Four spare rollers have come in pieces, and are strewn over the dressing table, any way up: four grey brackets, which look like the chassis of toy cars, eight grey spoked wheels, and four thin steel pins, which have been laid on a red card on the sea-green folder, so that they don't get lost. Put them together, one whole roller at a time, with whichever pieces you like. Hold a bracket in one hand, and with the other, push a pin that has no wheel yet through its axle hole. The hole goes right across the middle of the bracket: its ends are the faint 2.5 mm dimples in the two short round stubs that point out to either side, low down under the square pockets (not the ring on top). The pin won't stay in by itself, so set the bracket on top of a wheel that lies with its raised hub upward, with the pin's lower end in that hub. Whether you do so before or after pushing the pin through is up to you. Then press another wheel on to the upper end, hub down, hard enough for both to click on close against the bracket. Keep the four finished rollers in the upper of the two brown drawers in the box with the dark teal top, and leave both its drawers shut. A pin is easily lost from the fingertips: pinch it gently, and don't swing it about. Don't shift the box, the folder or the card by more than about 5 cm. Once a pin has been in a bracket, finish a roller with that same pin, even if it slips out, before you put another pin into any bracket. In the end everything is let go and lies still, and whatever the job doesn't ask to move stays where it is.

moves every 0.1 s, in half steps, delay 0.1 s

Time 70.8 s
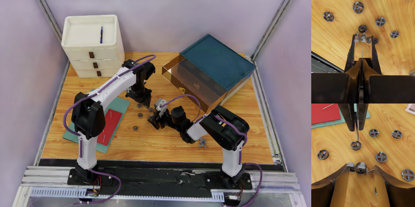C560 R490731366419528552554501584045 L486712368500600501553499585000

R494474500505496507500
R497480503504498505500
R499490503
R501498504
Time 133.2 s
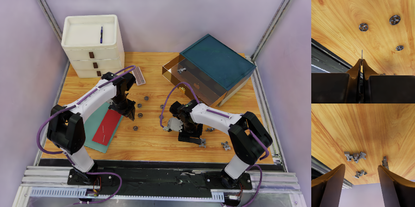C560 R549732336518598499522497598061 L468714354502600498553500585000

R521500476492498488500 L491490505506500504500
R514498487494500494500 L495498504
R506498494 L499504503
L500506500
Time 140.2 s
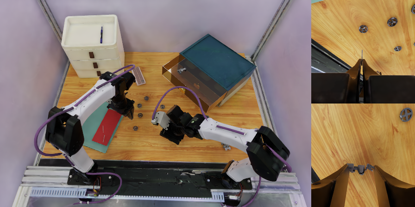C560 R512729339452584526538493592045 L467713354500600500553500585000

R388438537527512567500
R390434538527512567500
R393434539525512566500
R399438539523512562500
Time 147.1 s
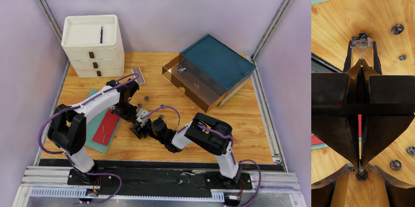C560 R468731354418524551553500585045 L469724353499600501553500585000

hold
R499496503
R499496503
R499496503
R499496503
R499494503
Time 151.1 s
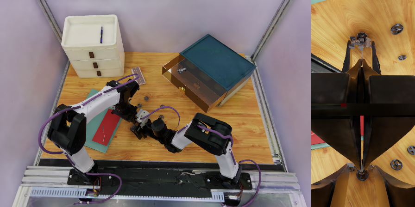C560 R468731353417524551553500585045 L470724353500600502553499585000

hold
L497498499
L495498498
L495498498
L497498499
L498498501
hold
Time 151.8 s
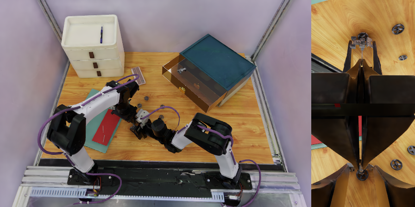C560 R468731353417524551553500585045 L469724353500600502553499585000

hold
R499498498
L501498502
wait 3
R499504498
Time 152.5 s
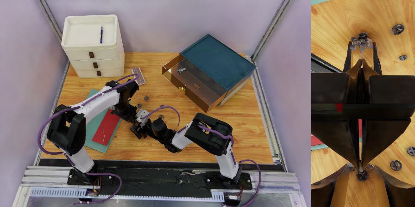C560 R468731353417523551553500585045 L469724353500600501553499585000

R499504498
R499504498
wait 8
L501506502
L500508500
L500508500
L500508500
L500508500
L500508500
L500508500
L499508498
L499508498
L499508498
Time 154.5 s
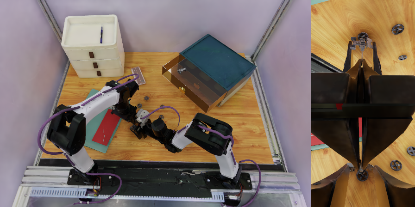C560 R468731353417523551553500585044 L469724353500600501553499585000

L499504498
hold
hold
hold
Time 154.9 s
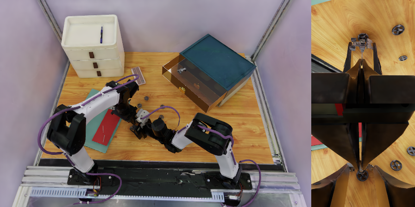C560 R468731353417523551553500585044 L469725353500600502553499585000

L500508500
L501514502
L501514502
R503506501 L501516502
R503508501 L501520504
R503508501 L501520504
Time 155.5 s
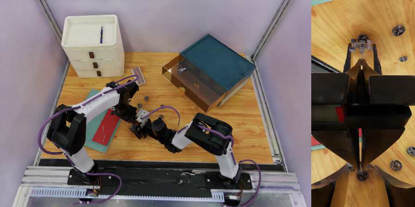C560 R468731353417523551553500585044 L469726353500600502553499585000

R503512501 L501522504
R503514501 L502522506
R501512504 L501518504
R501508502 L502514506
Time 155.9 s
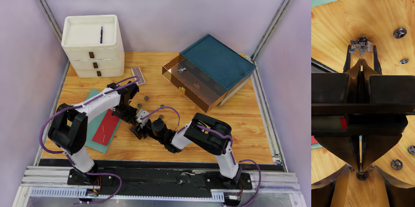C560 R468732353417524551553500585044 L469728353500600501553499585000

R501502502 L501510504
L501508504
L501508504
L501508504
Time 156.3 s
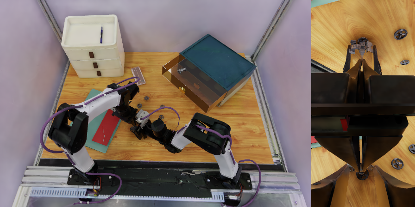C560 R468732353417524551553500585044 L469729353500600501553499585000

L501506504
L501504504
hold
hold
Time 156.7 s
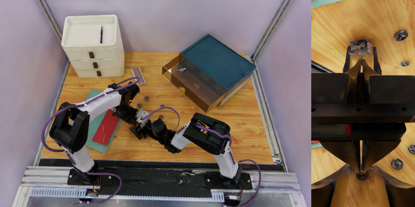C560 R468732354418524551553500585044 L469730353499600501553500585000

hold
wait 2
L501498502501500502514
L501498502501500502512
L501498502500500500510
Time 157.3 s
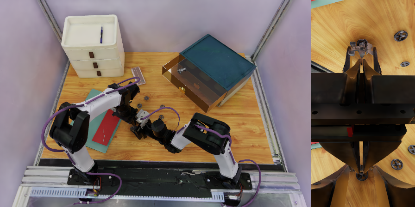C560 R468732354417523551553500585044 L469730353499600501553500585013

hold
R502504499
R502504499 L503496501
R502504499
R502504499
R502504499 L502486499
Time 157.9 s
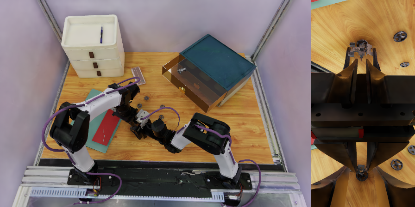C560 R468732354417523551553500585044 L470730354499600501553499585013

L502476499
R499504498 L497468499
R499506496 L492460496
R499506496 L484462516496500501526
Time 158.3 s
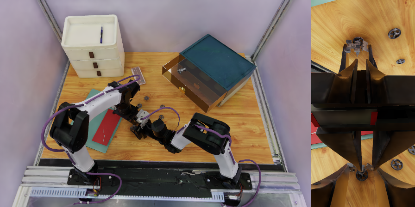C560 R468732354418523551553500585044 L470727355500600503553498585013

R499504498 L478460539498500501526
L486476564498500501519
L497498571494502502500
L506514566491506503500
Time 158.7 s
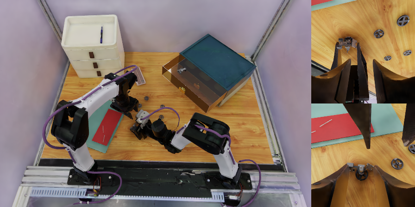C560 R468733354418524551553500585044 L470722368500600504551496586038

L510522566492506503500
L508522567494504500500
L508520567496504499500
L506534555494504500500
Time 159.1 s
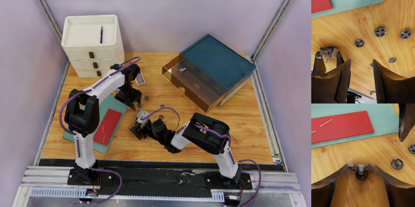C560 R468733354418524551553500585044 L472725379500600504552497585038

L505542540494504500500
L502546525494504500500
L502540518
L502524518
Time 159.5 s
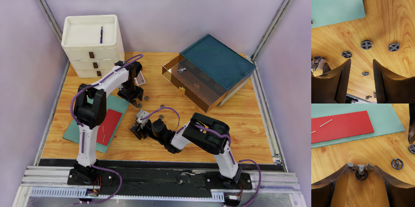C560 R468733354418524551553500585044 L473733384498600500553501585038

L503518516
L502518512
L503520508
L501524504
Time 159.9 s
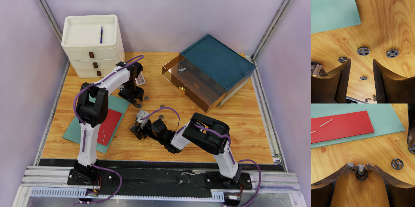C560 R468733354418524551553500585044 L473735387499600501553499585038

L499524498
L496526495
L495530491
L495530491
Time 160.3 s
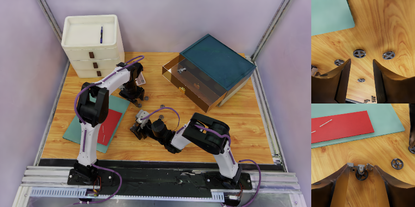C560 R468733354418524551553500585044 L474737388500600503553498585038

L494526489
L494520489
L494516489
L494514489
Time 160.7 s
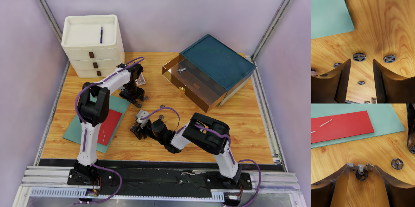C560 R468733354418524551553500585044 L474738388499600503553498585038

L494512489
L494512489
L497510491
L498506494
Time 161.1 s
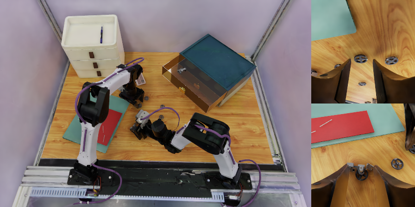C560 R468733354418524551553500585044 L473740387499600501553499585038

L501504497
hold
hold
hold
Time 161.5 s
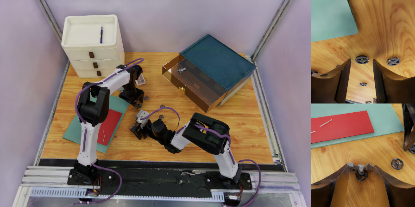C560 R468733354418524551553500585044 L473740386500600501553500584038

hold
L499502503
L497504503
L497504503
L499502503
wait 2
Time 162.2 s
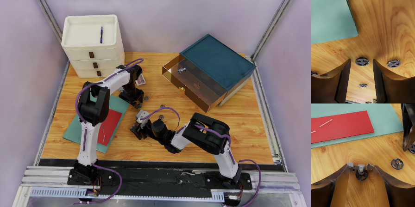C560 R468733354418524551553500585044 L473741387500600500553500585038

hold
L501500502500500500494
L501500502500500500494
L501500502500500500488
L501498502500500500488
L501498502500500500488
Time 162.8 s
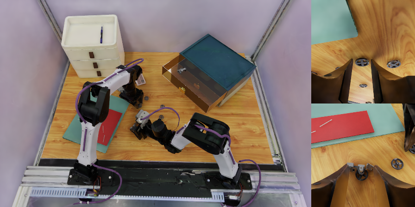C560 R468733354418524551553500585044 L473741387500600500553500585025

L501498502500500500488
L501498502500500500494
L501498502500500500494
L501474502500500500494
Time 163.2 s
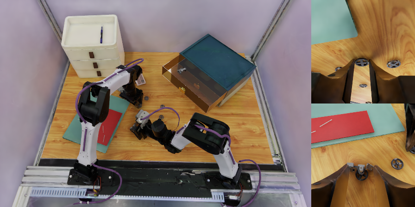C560 R468733354418524551553500585044 L473741387500600500553500585024

L501450502502500499504
L497414484
L491388461
L483396432
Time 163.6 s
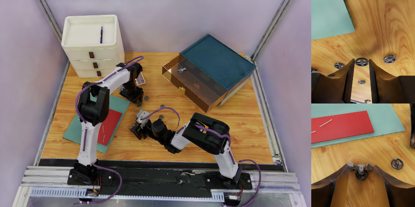C560 R468733354418524551553500585044 L473737386499600499553501585024

L481404414
L479430402
L479458395
L488474403
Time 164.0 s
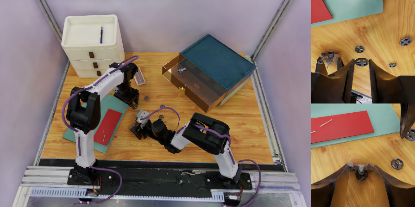C560 R468733354418524551553500585044 L468726374499600499554501584024

L493480413
L500478439508496497500
L505478454509496497500
L507484459508496497500
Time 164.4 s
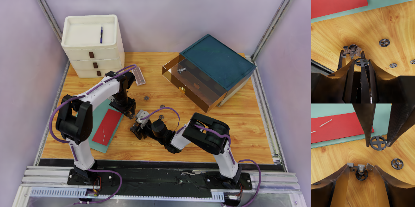C560 R468733354418524551553500585044 L466725362499600497554503584024

L507490459506496498500
L506492462506496498500
L505490471507496495500
L505488479507496495500
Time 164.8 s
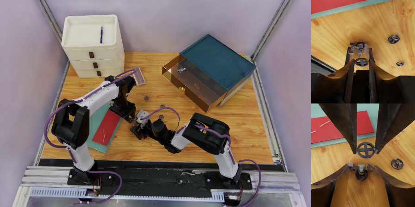C560 R468733354418524551553500585044 L466726356498600497554504584024

L510490486507496495500
L515494488507496495500
L518500485506498498500
L520502485506498498500
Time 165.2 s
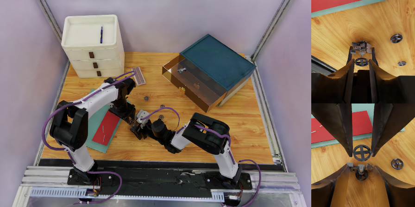C560 R468733354418524551553500585044 L466727355499600498554503584024

L517498488505496496500
L512496492505496496500
L506494494506496498500
L506492492506496498500
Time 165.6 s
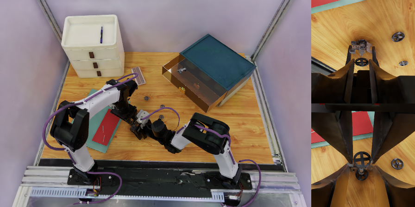C560 R468733354418524551553500585044 L468727355499600498554502584024

L506492492504496499500
L505492490
L504490494
L503490497
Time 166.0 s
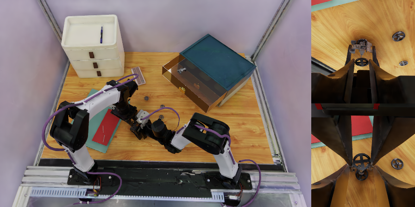C560 R468733354418524551553500585044 L468727354499600499553501585024

L500494500
hold
hold
hold
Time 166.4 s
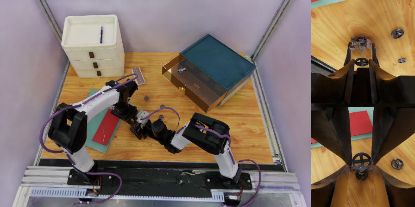C560 R468733354418524551553500585044 L468726354500600500552500585024

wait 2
L499508498
L499514498
L499514498
L501510502
L501506504
L503504503
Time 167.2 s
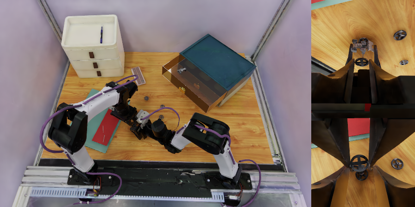C560 R468733354418524551553500585044 L468727353500600500552500585024

L501504502
L501504502
L500504500
L500504500
hold
hold
L500504500
L498504501
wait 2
L500508500
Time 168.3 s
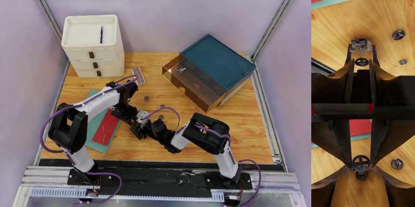C560 R468733354418524551553500585044 L468728354500600500553500585024

L500510500
L500512500
L500512500
L500514500
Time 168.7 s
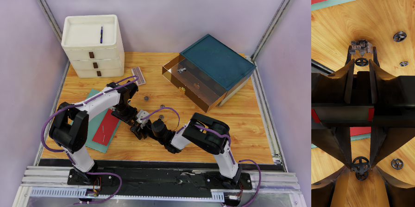C560 R468733354418524551553500585044 L468729353500600500553500585024

L500514500
L500516500
L499518498
L500518500
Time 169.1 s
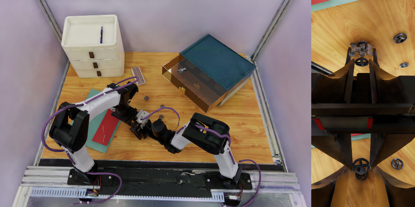C560 R468733354418524551553500585044 L468731353500600500553500585024

L500516500
L500514500
L500508500
L500508500
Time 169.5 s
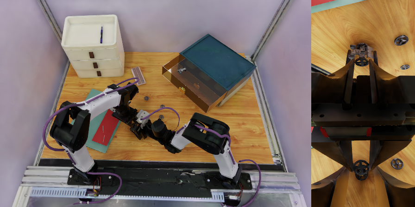C560 R468733354418524552553500585044 L468732353500600500553500585024

L500508500
L500508500
L500508500
L500508500
L500508500
L500508500
L500508500
L500508500
L500508500
L500508500
L500504500
L500500500
L500500500500500500514
L500502500500500500507
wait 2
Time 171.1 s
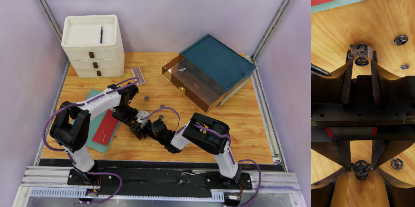C560 R468733354418524552553500585044 L469732354500600500553500585030

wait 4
L500488500
L500474500
L498446501
L497420503
L490416514502508499500
L480426522502516499500
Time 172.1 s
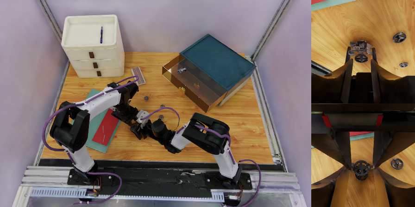C560 R468733354418524552553500585044 L469727355500600500553500585030

R504486499 L471444525502524499500
R507472495 L462456526500530500500
R521454486 L462464530498532501500
R535438477 L464466529498534501500
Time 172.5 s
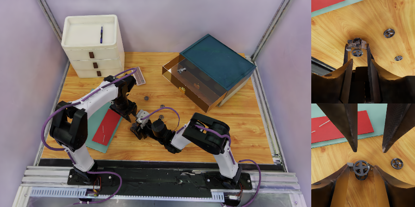C560 R469733353418525551553500585044 L466723359500600501561499579030

R546416474 L472466529500532500500
R548402475500504506500 L479466526500530500500
R537420483500504506500 L484468516500524500500
R530426494492516507500 L491470511500518500500
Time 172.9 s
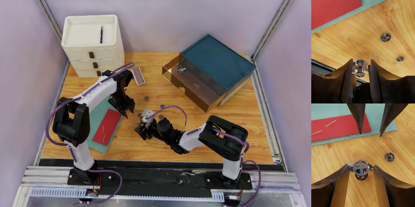C560 R476721349418524552553500585044 L464722364500600501571499571030

R525432504481526507500 L492470507500514500500
R525428510475536507500 L496470508500510500500
R519406512474540509500 L499470509502510499500
R513392519475542513500 L501472508502510499500
